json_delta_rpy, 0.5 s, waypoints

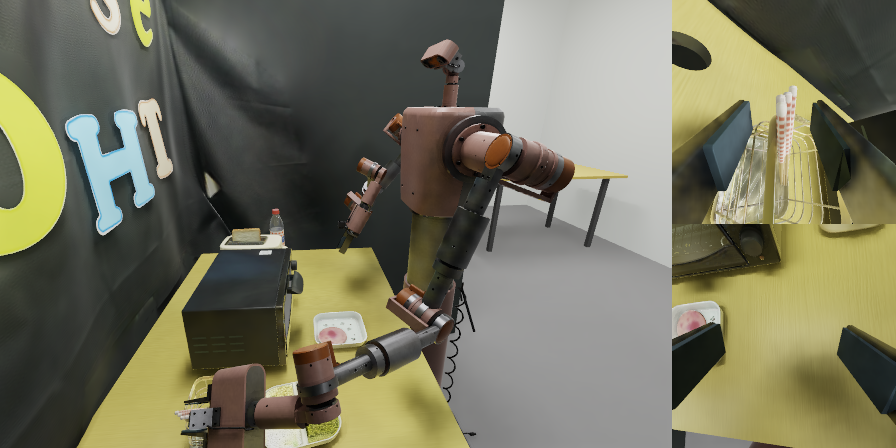R 303 -78 174, 49 16 -86, -6 -98 -21, 78. L 652 519 119, 80 -41 -44, 1 -72 69, 39. Camera 438 981 652, -10 -93 -34, -99 11 0

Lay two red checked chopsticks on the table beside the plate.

{"right": {"position": {"x": -1.2, "y": 1.8, "z": -0.3}, "rotation": {"roll": 0.2, "pitch": 0.1, "yaw": 0.4}}, "left": {"position": {"x": 6.7, "y": -1.9, "z": -1.5}, "rotation": {"roll": -0.2, "pitch": 0.0, "yaw": 0.0}, "grip": 0.00}}
